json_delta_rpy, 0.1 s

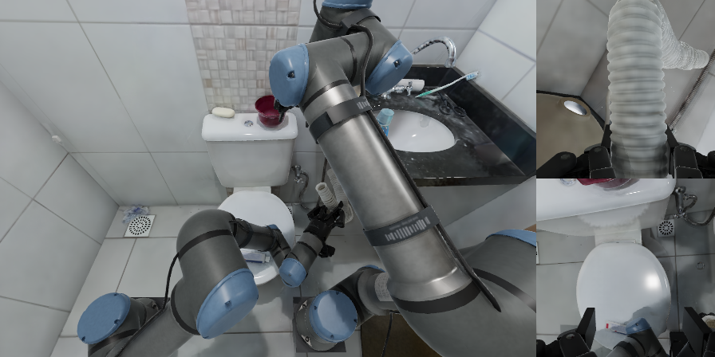R 439 -199 913, 18 18 -97, -4 -98 -19, 74. L 347 -377 618, 80 -59 -2, 50 69 -53, 41. Camera -76 -115 1300, 62 -2 -78, -1 -100 2

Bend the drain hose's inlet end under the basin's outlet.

{"left": {"position": {"x": 7.5, "y": -25.2, "z": -6.1}, "rotation": {"roll": 3.8, "pitch": -1.7, "yaw": -1.6}, "grip": 0.00}}
